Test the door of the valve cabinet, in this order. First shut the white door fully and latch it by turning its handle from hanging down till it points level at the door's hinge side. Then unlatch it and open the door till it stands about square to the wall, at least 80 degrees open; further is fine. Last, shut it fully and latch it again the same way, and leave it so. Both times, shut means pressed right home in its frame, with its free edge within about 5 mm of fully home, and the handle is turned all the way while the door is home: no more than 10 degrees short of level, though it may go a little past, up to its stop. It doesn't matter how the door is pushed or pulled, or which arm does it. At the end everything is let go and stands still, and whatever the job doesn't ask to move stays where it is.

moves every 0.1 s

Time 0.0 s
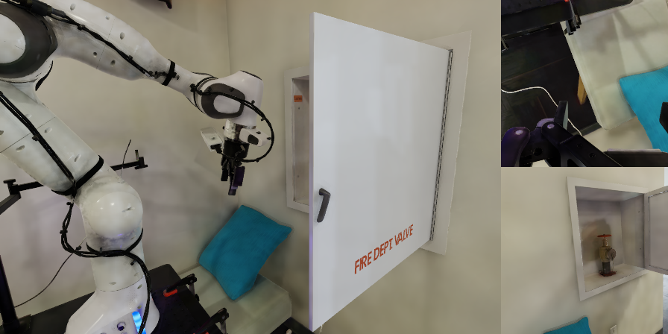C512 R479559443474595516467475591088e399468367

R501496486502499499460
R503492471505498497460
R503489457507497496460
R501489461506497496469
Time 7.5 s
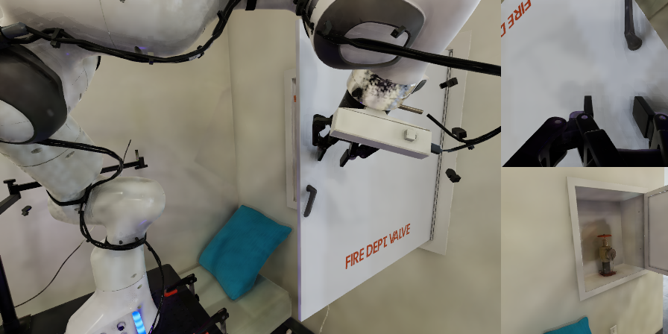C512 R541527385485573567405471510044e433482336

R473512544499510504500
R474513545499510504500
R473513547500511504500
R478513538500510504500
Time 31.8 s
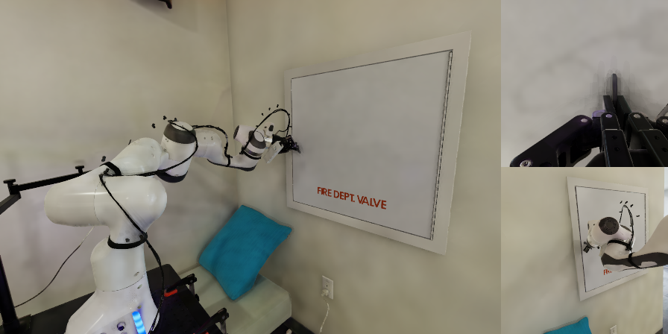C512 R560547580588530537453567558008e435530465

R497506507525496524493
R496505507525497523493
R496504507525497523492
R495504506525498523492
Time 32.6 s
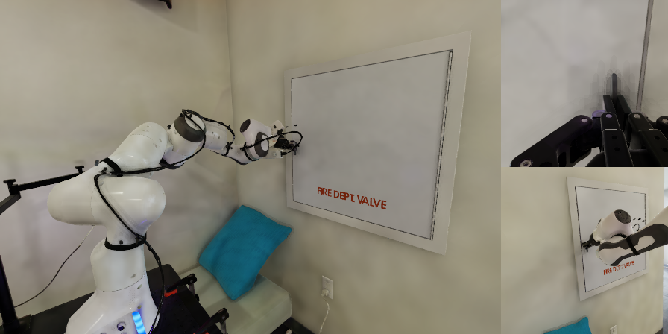C512 R557549584572541556435509576008e442520460

R493501504523498522492
R493500504522498521492
R490500499518497520492
R487500495515496518492
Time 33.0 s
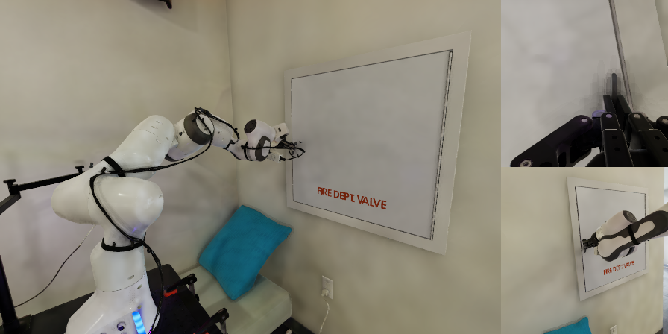C512 R556549585564541565435483574008e446517458

R479500486509493516492
R472501477505492514493
R463501465500490512493
R456501457496489509492
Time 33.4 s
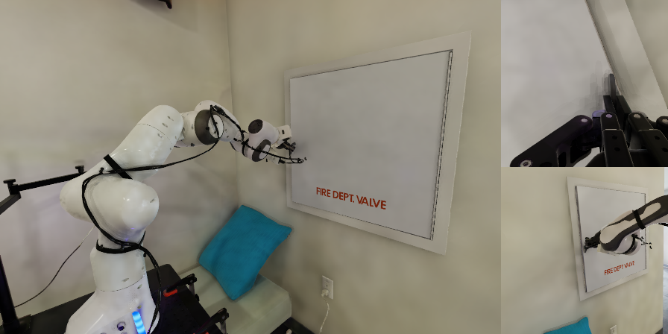C512 R553549584555540573435466568008e453510451

R458501457494489506493
R456501451492489503493
R455501448492488501493
R454501444492488500492
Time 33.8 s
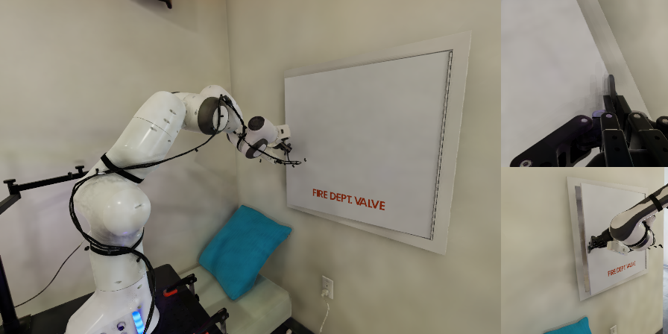C512 R544549575543545578431461561008e460496437

R460501450493490499492
R460501447492490499492
R461501445493490498492
R459501441492489498493
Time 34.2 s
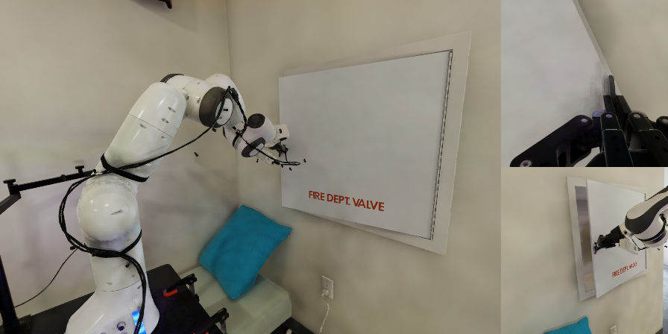C512 R535549565534548581427460555008e465489423

R466501448493491497492
R467501446492490496493
R468501445492490495493
R466501441492489495492
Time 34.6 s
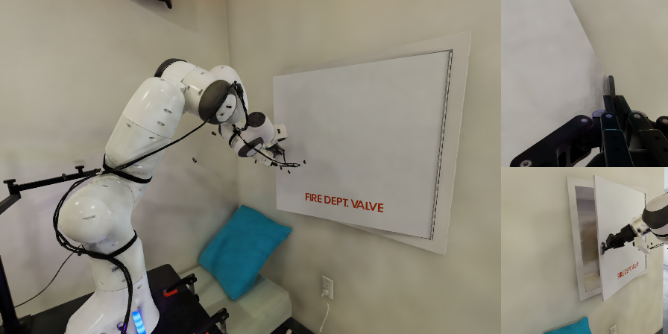C512 R529549556527550583424459550008e468485410

R472501448492491495493
R474501447493491494493
R475501447494491493493
R475500444494490492493
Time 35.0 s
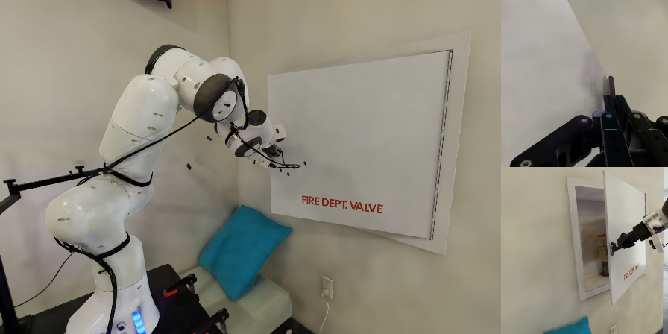C512 R521549542518552584420458543008e470482394

R480500453495492492493
R482500453496492492493
R483500453497492492493
R482500450497491492493
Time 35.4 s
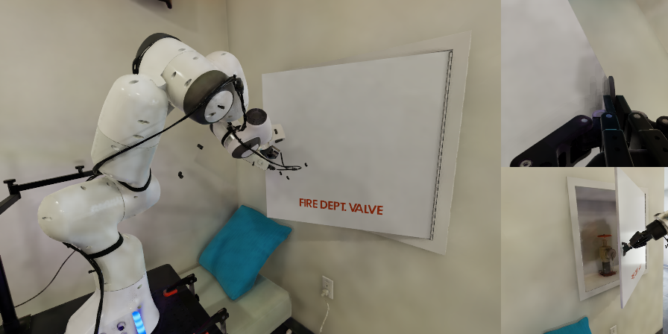C512 R515549530511553584417459537008e470482379

R486500458497492492493
R487500457497492492493
R488500456498492492493
R487500451498491492493e486509447
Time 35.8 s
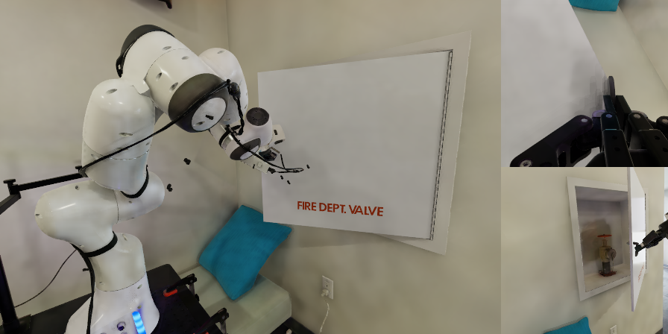C512 R510549518505553585414459531008e468484365

R490500459498492492493e487508456
R490500458498492493493
R491500457499492494493
R491500453499492494493
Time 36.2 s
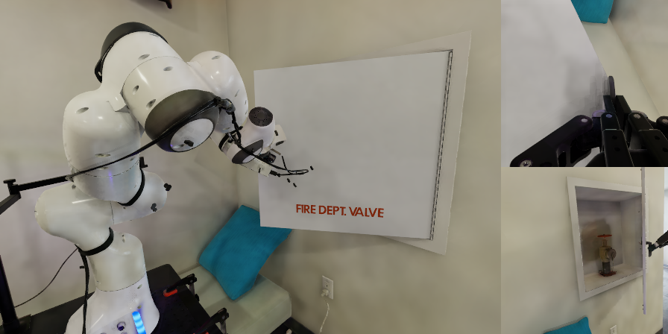C512 R507549508500553585412460525008e467489352

R493500461499493493493
R494500459499493493493
R494500458499492493493
R494500454498491493493
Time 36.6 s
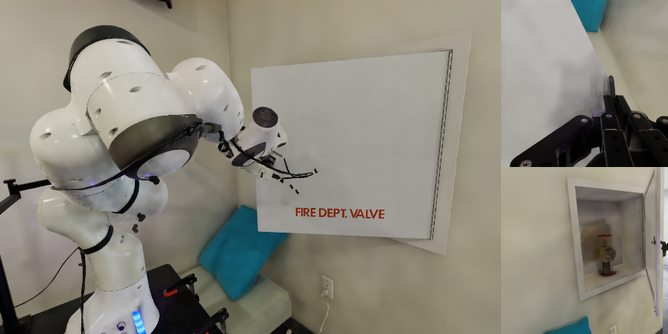C512 R504549494493552585410460517008e461496337

R496500462498492493493
R497501460499492493493
R498501460499492493493
R498501456499491493493
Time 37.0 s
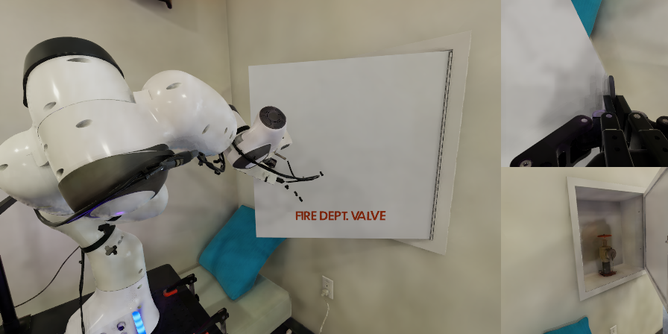C512 R503549481487552584409460510008e454503326

R499501465499492493493
R500501463499492493493
R501501462499492493493
R501501458498491493493
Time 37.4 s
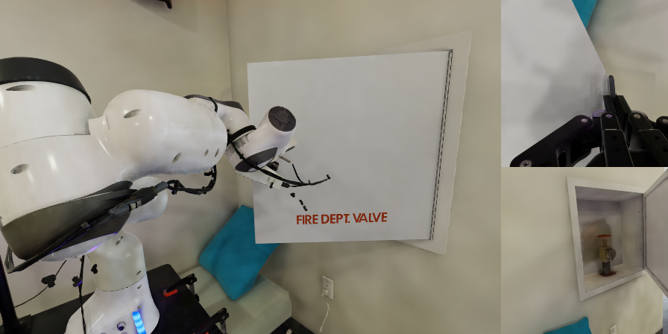C512 R502549468481551584408460504008e446511317

R501501467498492493493
R502501466498491493493e483508491
R503501466498490493493
R503501462498488494493
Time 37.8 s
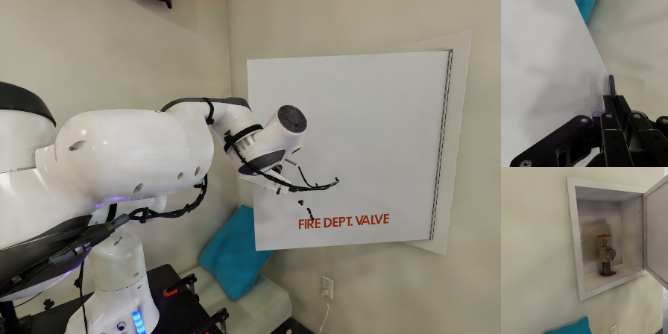C512 R503549457478551583408461499008e438516313

R503501471498489494493
R504501470498489495493
R505501469498489495493
R506501465498487495493
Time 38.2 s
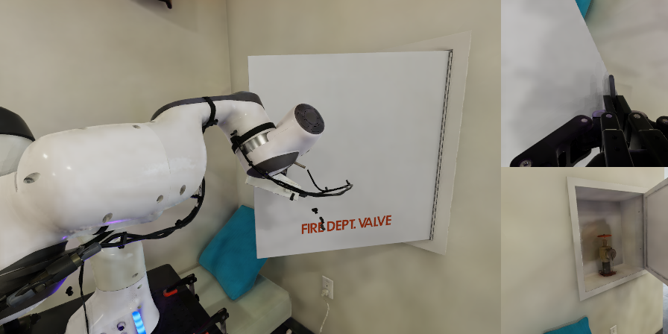C512 R504549443471551581408461492008e434521310

R505501473498489495493
R506501472498489494493
R507501471498488494493
R508501466498487495493
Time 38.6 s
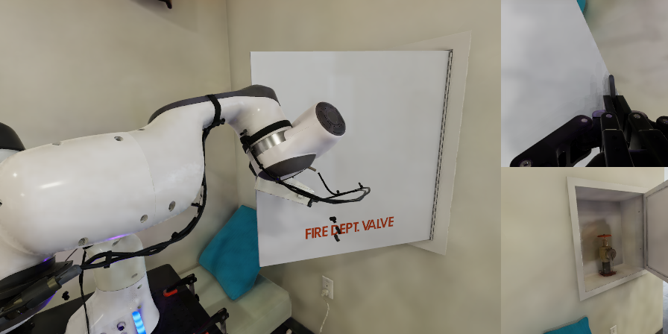C512 R507549431466551579409462485008e432524308

R506501474498488495493
R507501473498488495493
R508501472498487495493
R510502467498486496493
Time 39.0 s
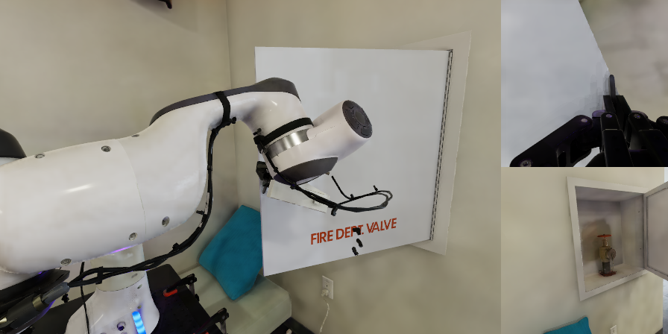C512 R510549419462550577409463479008e432526308

R508502475497487496492
R509502475497486496492
R509502474497485496492
R511502470496484496492
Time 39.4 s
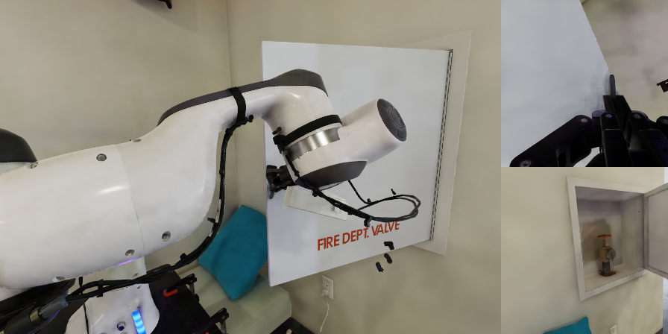C512 R514548407457550575411464473008e435527308

R509502478496485496492
R510502476496485496492
R512502474496484496492
R514502469496483496492
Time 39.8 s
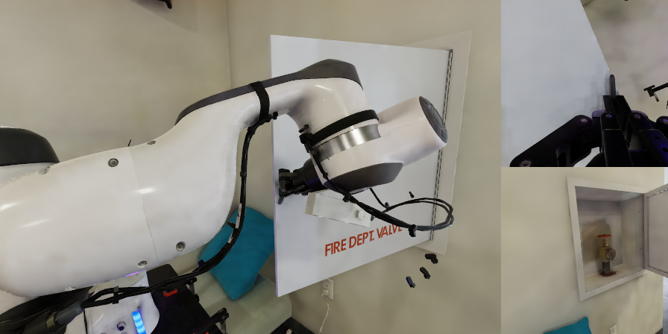C512 R518548398453550573412464468008e439527309

R511502476496485496492e530474517
R513502474496484496492e532473519
R515502472496484496492
R517502469495483496492
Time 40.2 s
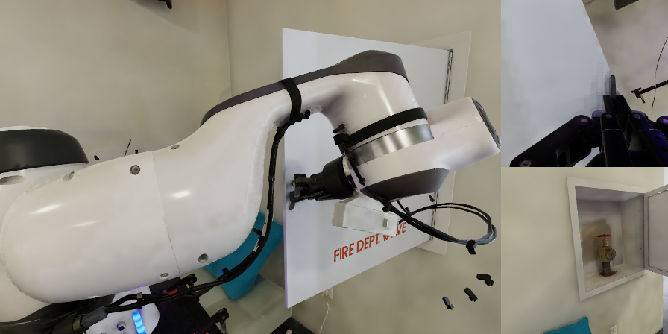C512 R524548387448548571415465461008e447528312

R514502474494484496492
R514503476493484495492
R512503480493485495492
R511503482493485495492
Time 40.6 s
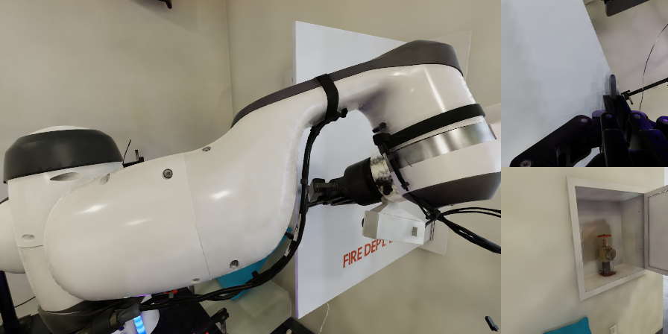C512 R529548379443547568418465455008e455529315

R509503485493486494492
R508503488492486494492
R506503491492487494492
R505503492492488494492
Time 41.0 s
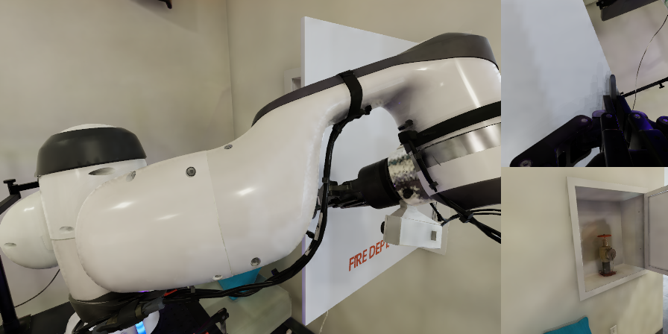C512 R532548374441546566420465452008e460529318

R504503493492488494492
R503503494492488494492
R503503494493488494493
R502503495493489494492
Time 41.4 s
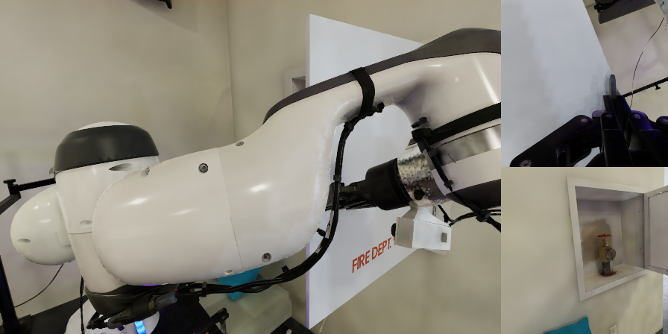C512 R534548372439546565420465451008e463528320

R500503498493489494492e510470517
R499503500493490494492e508471515
R498503501493490494493
R497503502493490494492
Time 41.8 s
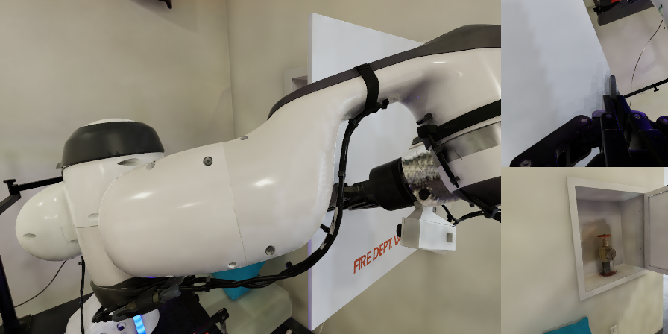C512 R534548371439547564421465450008e464527321

R497503502493490495492
R497503503493490495492
R497503503493490495492
R496503503493491495492
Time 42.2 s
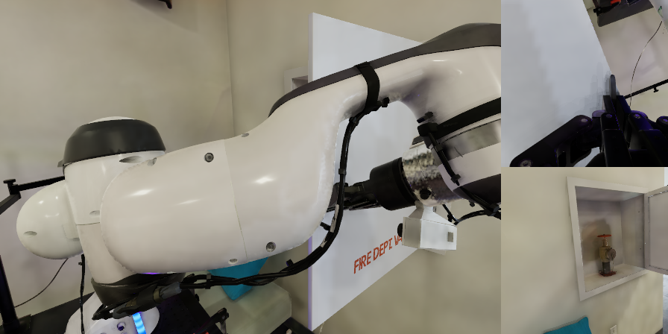C512 R535548371439548564421465450008e464527321

R496503503493491495492
R496503503494491495492
R496503503494491495492
R496503503494491495492
R496503503494491495492
R491504514494493495492
R486505525493495495492
R479505535493497495492
R473505543493499495492
R469505552493501496493
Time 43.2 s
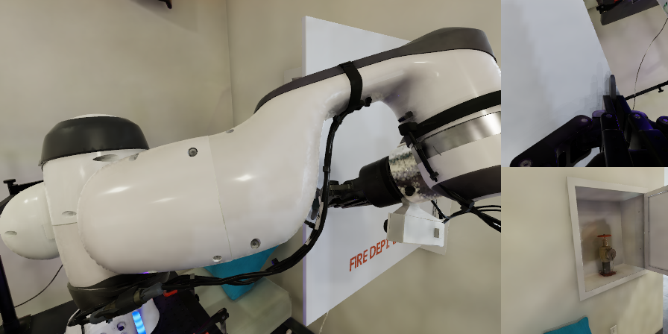C512 R532549375441548565419466452008e459526318

R467505558494502496492
R465505562494503497493
R471505555494502497493e468467496
R472504557494502497493e470466499
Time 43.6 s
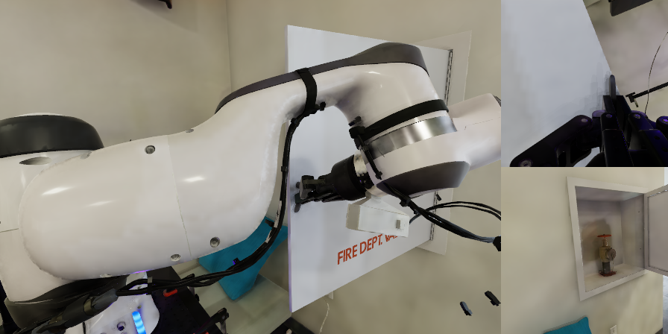C512 R525549386446549569416466458008e448525313

R472504559494503497493
R471504564494504497493
R475504557494502497493
R476504559494503498493
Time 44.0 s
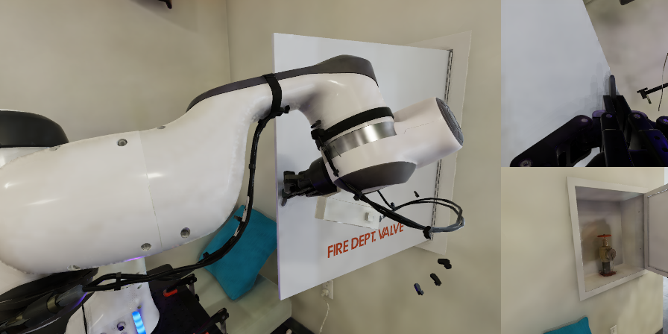C512 R520549395451549572413466464008e441524311

R477504561494504498493
R476504566494505498493
R479504558494503498493
R480504561495504498493
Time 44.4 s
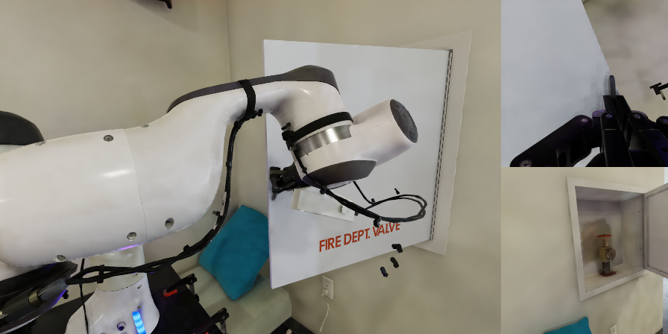C512 R514549407456550575411465471008e435523309

R481503562495504498493
R481503567495506497493e491459513
R484503559495504497493e495460514
R486503561495505497493
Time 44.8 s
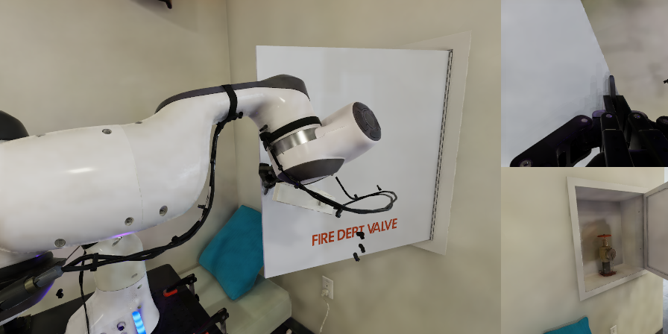C512 R510549419461550577409465477008e432521309

R487503562495506498493
R487503566495507498493
R489503557495506498493
R491503558495506497493
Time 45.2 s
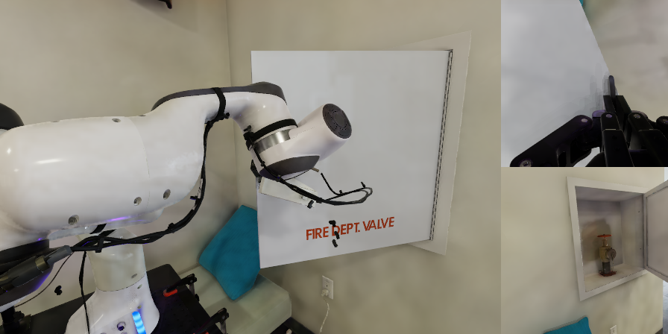C512 R506549432466550580408464483008e431519310

R492503559495506497493
R492502564496507498493
R494502556495506498493
R496502558495506498493
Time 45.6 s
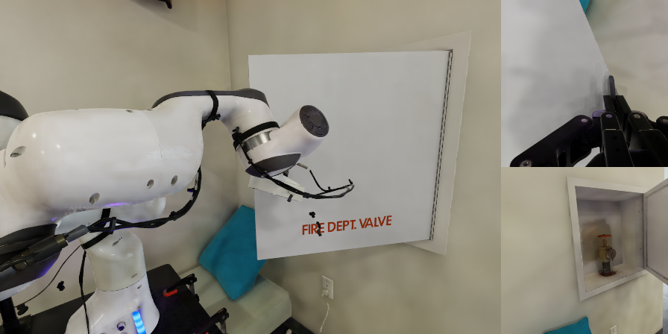C512 R504549444471550582407464490008e432516311

R497502560495507498493
R497502564496508498493
R499502555496507497493
R500502556496507497493
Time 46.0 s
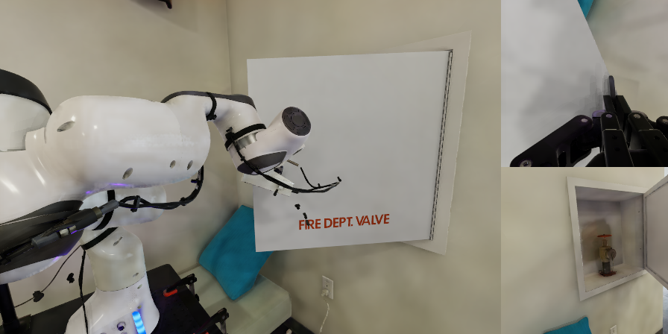C512 R503549455476550583407463496008e436512314

R502502557495507497493
R503502561495508497493
R503502552495507497493
R505502554495508496493
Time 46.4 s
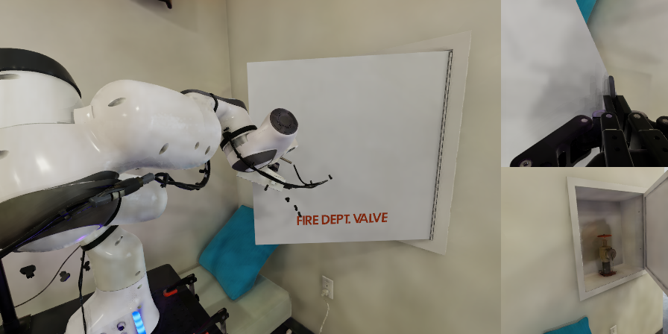C512 R502549468481550585407462502008e443507318

R506502554495508496493
R507502558495509496493
R507502549495508496493
R509502551495508496493
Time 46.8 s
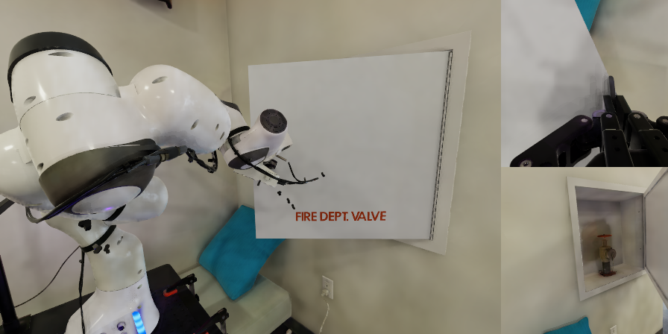C512 R503549481488550586408462509008e452500327

R510502552495508496493
R512501557495509496493
R511501549495508496493
R513501551495508495493
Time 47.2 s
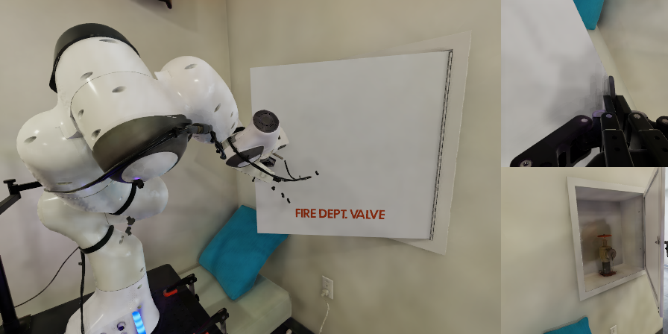C512 R504549493494550587410461516008e459495337

R515502553494508495493
R516501557494509495493
R515501549494508494493
R517502549494508493493
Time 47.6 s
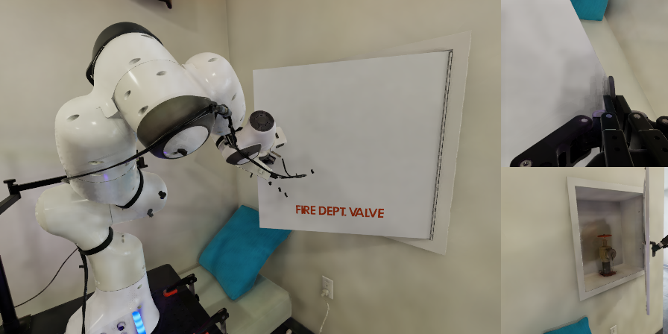C512 R507549506499550587412459522008e466490350

R519502550494509493493
R521501553494510493493
R519501545494509493493
R520501545495510492493
